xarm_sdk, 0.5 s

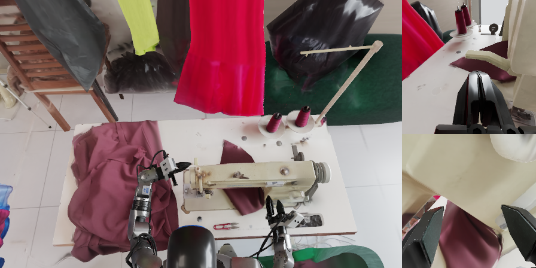R 236 -295 89, 99 -1 -15, -11 -69 -71, 65. L 378 28 135, 33 -93 -17, -94 -32 -9, 0. Camera 19 -19 1122, 44 -1 -90, -4 -100 -1
right.set_servo_cartesian([235.6, -295.1, 89.0, -101.8, -43.3, -82.4])
right.set_gripper_position(674)
left.set_servo_cartesian([377.8, 28.3, 134.7, -150.9, -78.8, -99.8])
left.set_gripper_position(0)

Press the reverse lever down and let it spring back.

right.set_servo_cartesian([233.8, -291.1, 63.3, -104.3, -43.0, -80.1])
right.set_gripper_position(685)
left.set_servo_cartesian([377.8, 28.3, 134.9, -150.9, -78.8, -99.9])
